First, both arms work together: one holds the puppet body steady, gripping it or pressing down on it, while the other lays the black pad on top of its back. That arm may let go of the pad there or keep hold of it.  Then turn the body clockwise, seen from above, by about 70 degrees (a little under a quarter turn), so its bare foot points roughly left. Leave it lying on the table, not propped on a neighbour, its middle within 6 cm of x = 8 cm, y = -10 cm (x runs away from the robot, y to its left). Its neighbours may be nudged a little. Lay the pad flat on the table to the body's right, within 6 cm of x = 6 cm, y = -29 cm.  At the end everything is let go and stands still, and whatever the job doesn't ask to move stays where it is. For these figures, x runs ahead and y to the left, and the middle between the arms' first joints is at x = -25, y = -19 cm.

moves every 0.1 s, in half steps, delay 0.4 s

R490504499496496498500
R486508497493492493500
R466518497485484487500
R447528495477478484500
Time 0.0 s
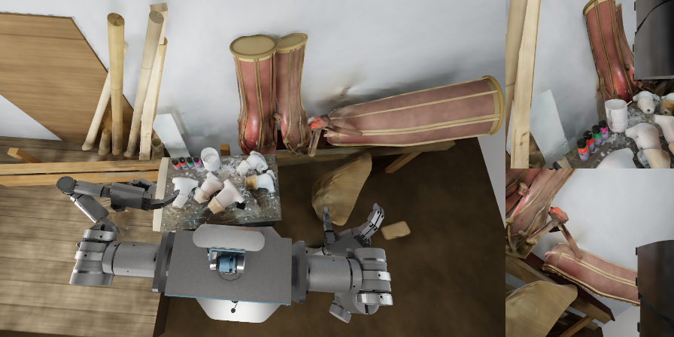C568 R602777309507535593400497509162e596773235 L383779349508539592595468505168e358767293

R431536492472472482500
R419542491468466479500e520490472
R407548492464460475494e530488473
R401552491460458473494
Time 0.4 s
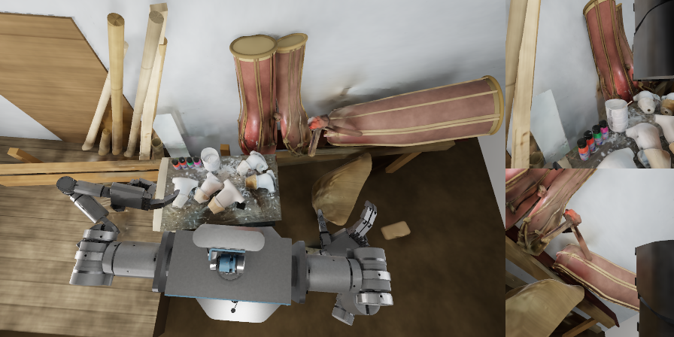C568 R593782309499546589400504496162e597772232 L383779349508539592595468505168e357767293

R397556491460458473495
R393558491460456473500
R393558493460456473500
R395558493460456473500
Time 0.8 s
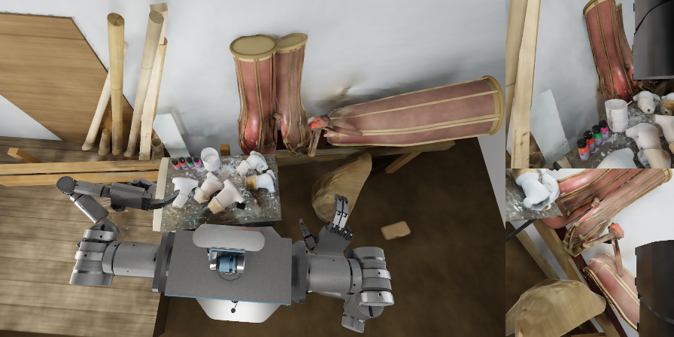C568 R574791308486567573406515468159e601771228 L383779349508539592595468505168e357767293

R401556497462460475494
R407554498464464477494
R418552501470468481500
R426550504475472484500
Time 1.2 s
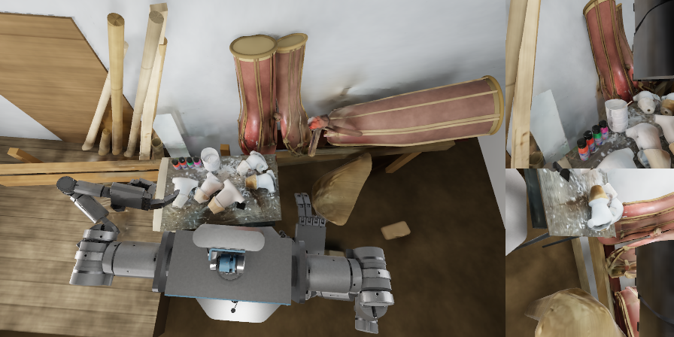C568 R545806305483592536431515429156e608769229 L383779349508539592595468505168e358767293

R442544507479480488500
R455540508485486491500
R459542512489488491494
R461544513489488491494
